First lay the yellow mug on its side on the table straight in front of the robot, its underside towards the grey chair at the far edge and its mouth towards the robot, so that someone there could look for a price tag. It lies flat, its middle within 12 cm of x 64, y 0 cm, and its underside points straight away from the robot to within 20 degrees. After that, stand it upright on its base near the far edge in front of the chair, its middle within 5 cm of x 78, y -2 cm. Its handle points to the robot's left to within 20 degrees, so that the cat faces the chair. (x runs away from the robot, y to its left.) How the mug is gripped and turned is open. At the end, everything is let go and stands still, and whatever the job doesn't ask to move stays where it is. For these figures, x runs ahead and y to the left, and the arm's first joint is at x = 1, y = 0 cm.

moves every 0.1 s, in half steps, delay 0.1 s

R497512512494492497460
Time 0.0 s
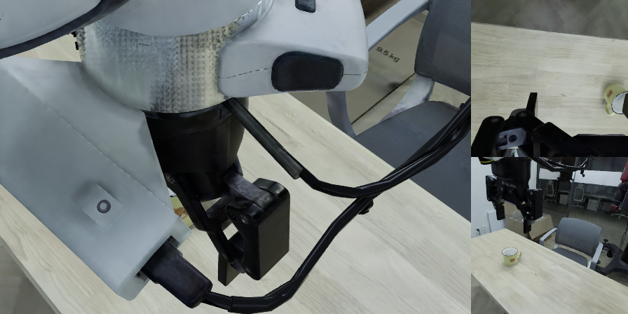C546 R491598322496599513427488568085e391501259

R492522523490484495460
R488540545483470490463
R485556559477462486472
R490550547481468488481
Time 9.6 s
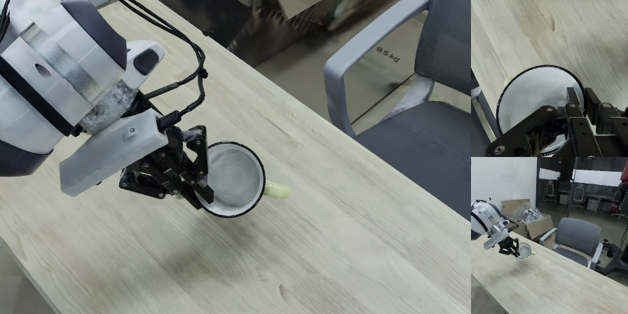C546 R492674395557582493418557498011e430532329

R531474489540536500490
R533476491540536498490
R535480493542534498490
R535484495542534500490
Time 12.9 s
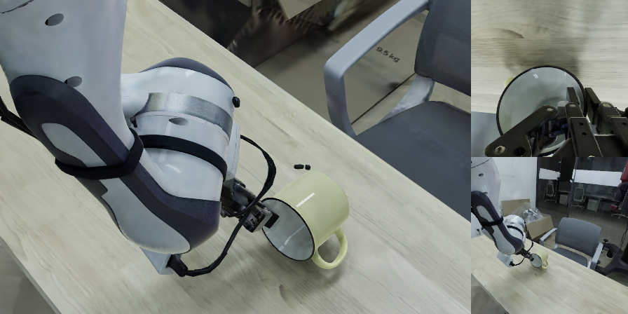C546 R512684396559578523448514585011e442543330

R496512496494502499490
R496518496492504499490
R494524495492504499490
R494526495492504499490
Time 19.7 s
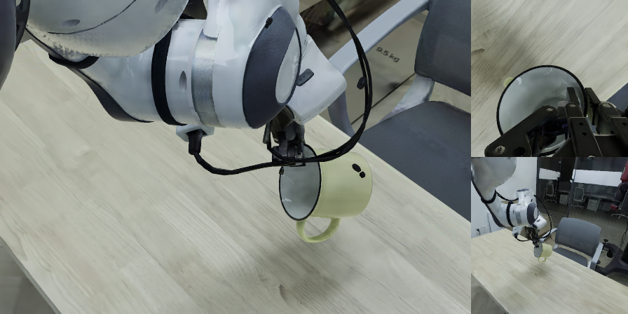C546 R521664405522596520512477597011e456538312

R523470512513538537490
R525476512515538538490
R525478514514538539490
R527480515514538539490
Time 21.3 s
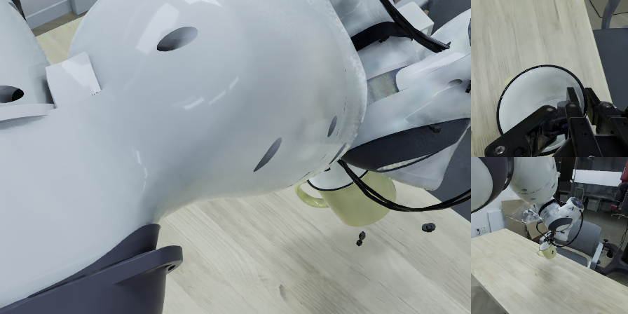C546 R541661407486583554589486544011e472557298

R520504506520540546490
R520508504520540546490
R518510506522540546490
R516514505522540546490
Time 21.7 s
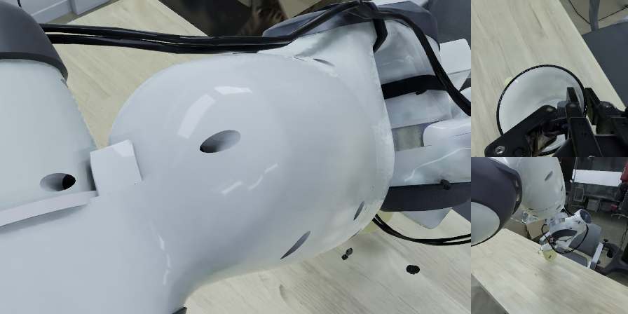C546 R546665406484575564597499525011e475565295

R516514505522538542490
R511506509517530534490
R509502511514524527490
R505496514512520523490
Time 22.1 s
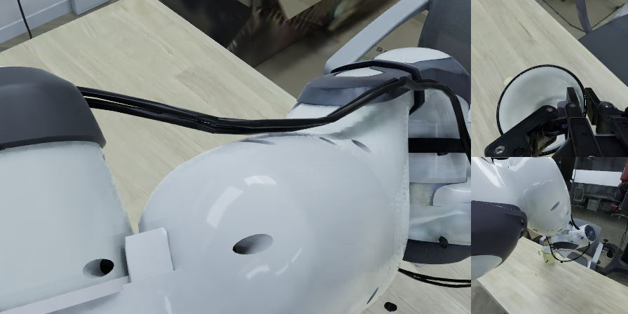C546 R548671404484567572599513509011e477571292

R503492516510516519490
R501492516510514519490
R501492514508514517490
R501492512508514517490
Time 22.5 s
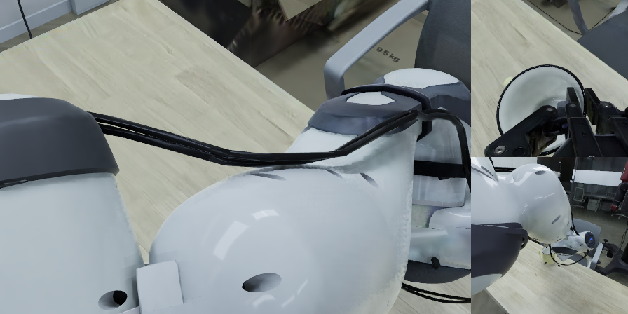C546 R549674404485564575598518503011e478575291

R501492510508512517490
R501486512509510515490
R501480512507508513490
R499476514507506513490
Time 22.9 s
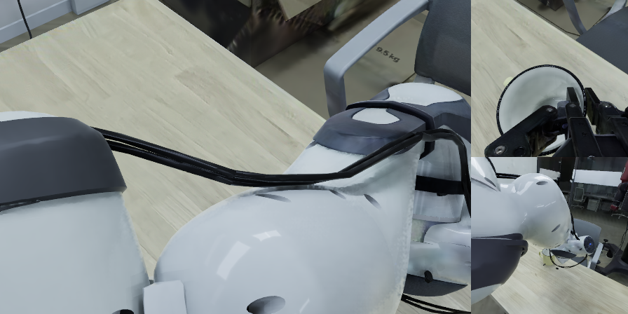C546 R550676403487562577598521500011e478577291

R497472514505504511490
R497472516505504511490
R497472514505504511490
R495476512505502509490
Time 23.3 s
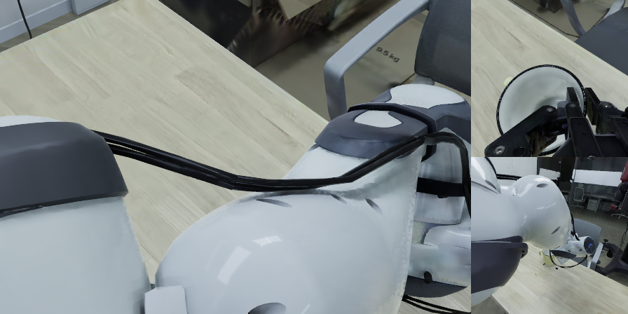C546 R550675404487561578597523498011e478578290

R495484506503500506490
R494494499
R494498497
R494500497
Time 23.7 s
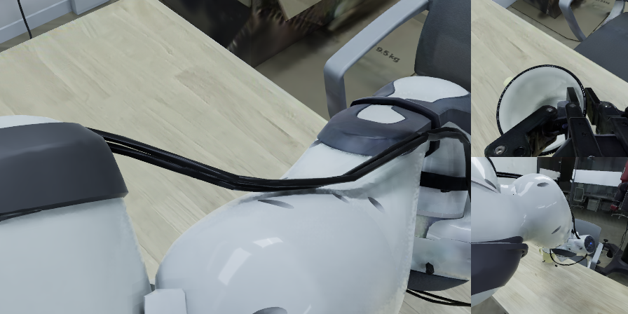C546 R550673405487560579597525497011e478577290

R496500500
hold
hold
hold
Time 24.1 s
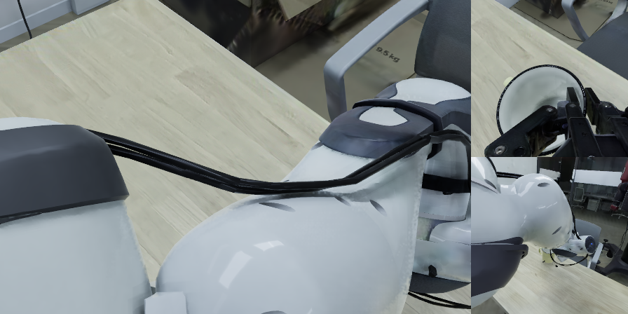C546 R549673405485559579596526498011e478577290

hold
R502508500498502500490
R502514500498506500490
R502514500498506500490
R502520500498510500490
R504522500496512500490
R506522501496512500490
R502522500496510500490
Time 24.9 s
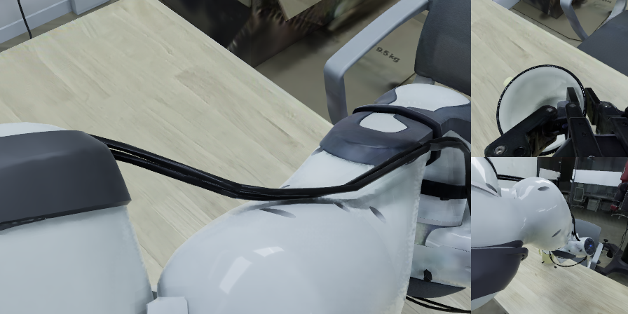C546 R549675405486559580596528496011e478578290

R502524500496508498490
R502520500496506498490
R502522500496506496490
R504524502496506496490
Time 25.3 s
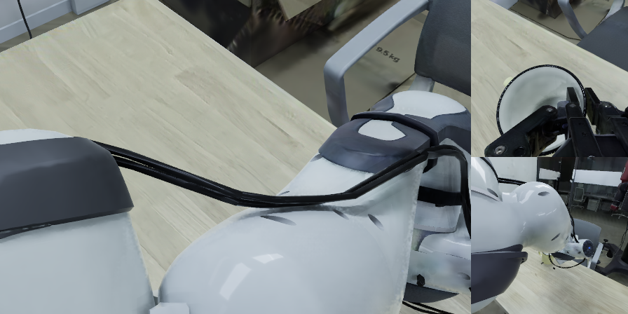C546 R549677405487559580596529495011e478579290

R506522503496506496490
R506524503496504496490
R500500500500500500490
hold
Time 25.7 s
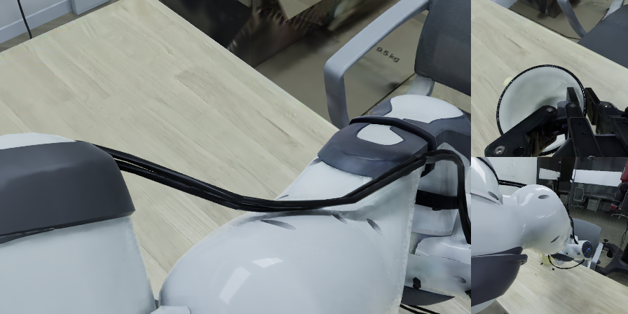C546 R549678405487559580595529494011e478580290

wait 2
R500502500500500500534
R500502500500500500534
R500502498498500498532
R500506498498498498523
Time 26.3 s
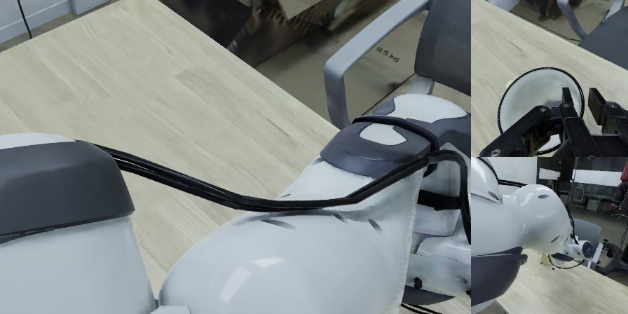C546 R549677405487558580595530494025e478580290

R499496488498498498515
R500484478498498498507
R502456460
R501432444
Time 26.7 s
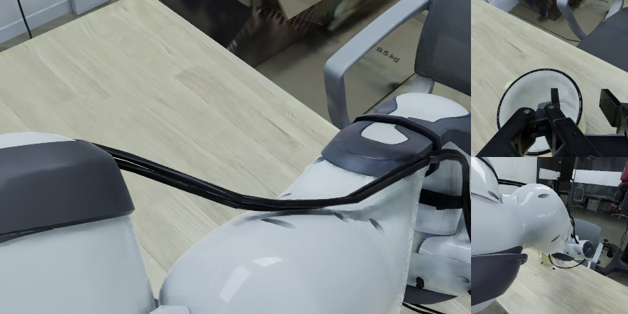C546 R550676405487558581595530494045e478579289

R496402435
R488382431
R479380442496496500540
R472388451494496501540
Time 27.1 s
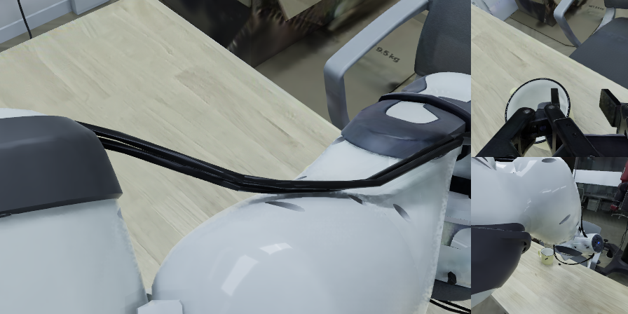C546 R554662399489557582596529494046e478570285

R467430465492498501537
R466466473492498503529
R468494479494500503521
R472508481494500503512
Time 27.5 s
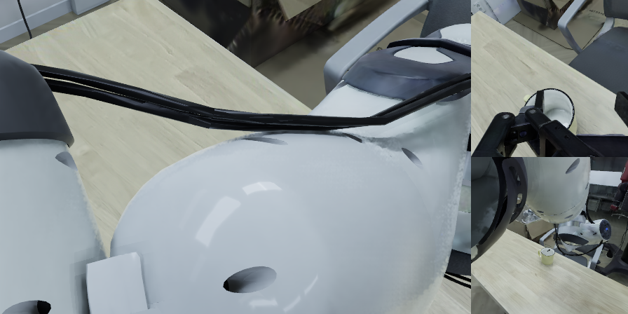C546 R554650396488557581596528495076e477560281

R478512482496500504500
R484508482
R489504485
R493498489
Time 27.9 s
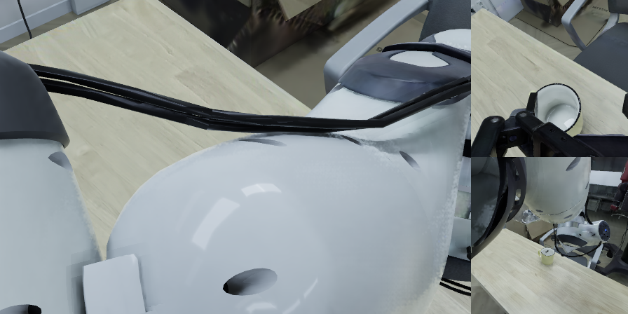C546 R551651395487558581595529495084e476559280

R496496496
hold
R502500504
R504502504
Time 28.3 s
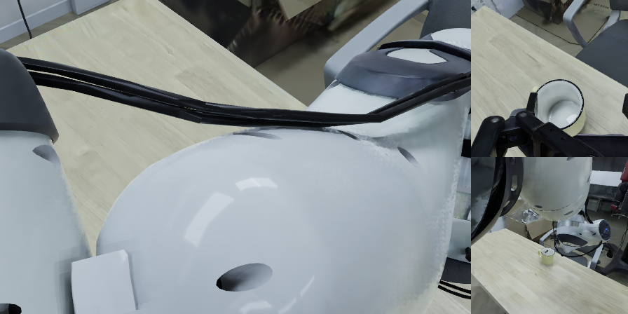C546 R550651393486559580595529495084e476557279

R504504504
R504504504
R504502504
R504502504
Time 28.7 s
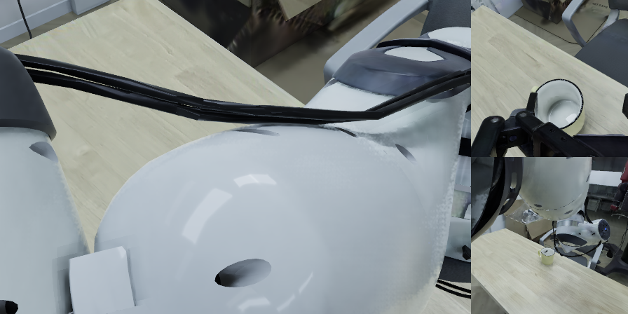C546 R550651393487559580596529494084e476557279

R504502504
R504502504
R504502504
R504502504
R504502504
R504502502
R504502502
R504502502
R504502502
R504500502
R504500502
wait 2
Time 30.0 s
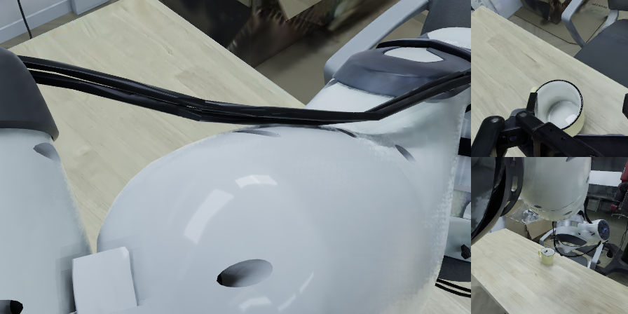C546 R550651394487559580596529494084e476557279

hold
hold
hold
hold
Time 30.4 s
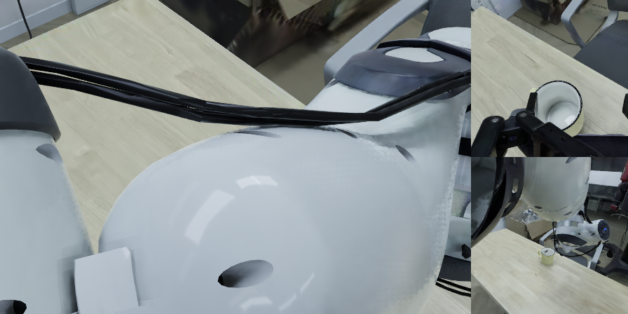C546 R551651394487559580596529494084e476557279

hold
hold
hold
hold
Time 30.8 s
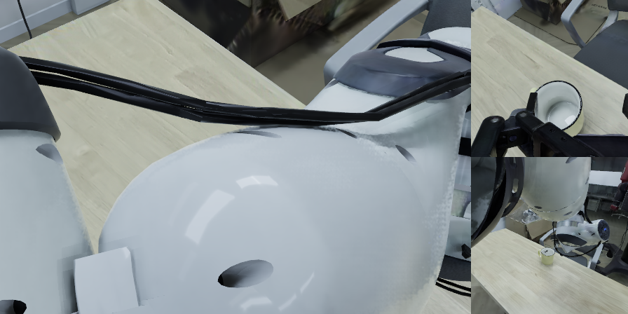C546 R551651394487559580596529494084e476557279

done
